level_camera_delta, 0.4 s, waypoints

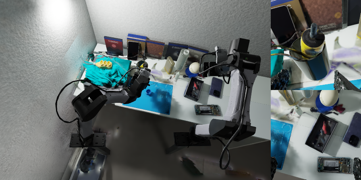R 385 639 443, -2 89 46, 100 2 1, 94. L 43 810 543, 20 35 92, 92 26 -30, 56. Camera 946, 0 88 47, 100 0 0

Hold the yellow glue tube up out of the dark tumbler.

L507485506506498497499
